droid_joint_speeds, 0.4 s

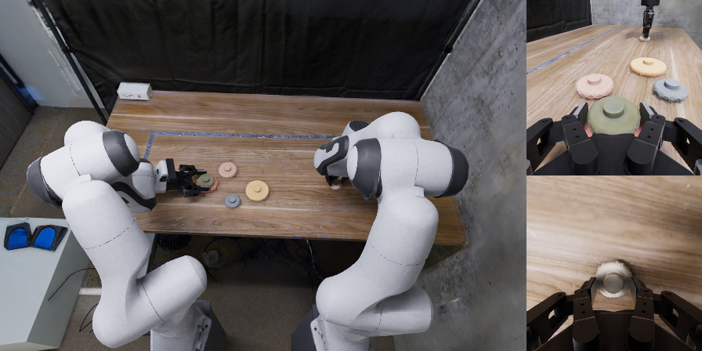R joints -5 23 0 -132 0 156 -62, 524 -291 33, 0 0 -100, 21 -98 0, 43. L joints 35 38 -13 -125 -74 116 114, 512 232 35, 28 -89 -37, -95 -31 0, 64. Camera -157 15 1114, 54 -1 -84, 2 -100 2

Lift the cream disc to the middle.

[0.01, 0.00, 0.00, 0.01, 0.00, -0.01, 0.01, 1.00, 0.00, -0.04, 0.00, -0.04, -0.02, 0.02, 0.00, 0.00]
